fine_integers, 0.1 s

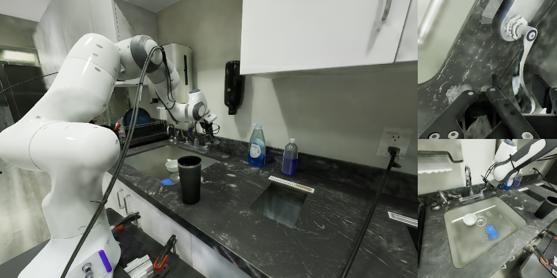R 775 116 101, 46 -2 -89, 80 44 41, 45. Camera -101 -460 400, 79 54 -27, 56 -83 -1
77461,11557,10081,14355,22897,3286,4489

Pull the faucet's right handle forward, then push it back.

79951,11864,9608,14038,22640,3574,4448
